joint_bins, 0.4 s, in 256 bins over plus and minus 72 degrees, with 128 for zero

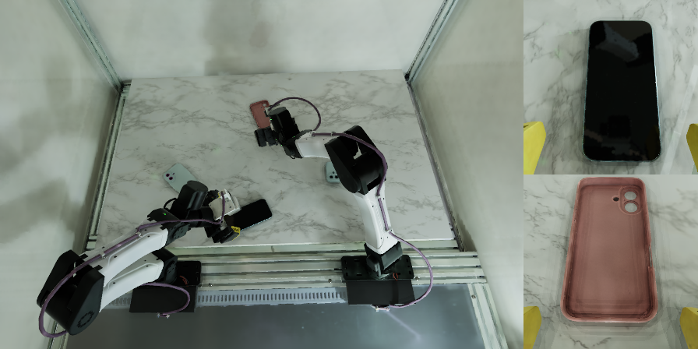R joints 34 128 78 8 10 8, 489 -23 32, 71 25 -66, 35 -94 1, 90. L joints -33 53 15 -12 20 26, 159 120 58, 28 -63 -73, -92 -39 -2, 92. Camera -179 12 985, 46 1 -89, -2 -100 -2

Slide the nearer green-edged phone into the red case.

128 128 128 128 128 128 246 128 130 127 129 128 128 254
